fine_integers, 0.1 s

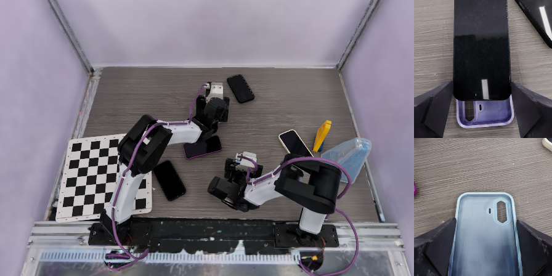R 242 -119 28, 93 -25 -27, -26 -97 2, 75. L 486 -2 50, 91 -6 -40, -8 -100 -3, 71. Camera -175 -8 956, 50 3 -87, 1 -100 -2
24201,-11919,2758,23511,-2860,17851,7496,48588,-193,5029,26066,-1333,17112,7142

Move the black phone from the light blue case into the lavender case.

24199,-11723,2875,23602,-3007,17912,8960,48169,-295,5221,26291,-1235,16811,5536
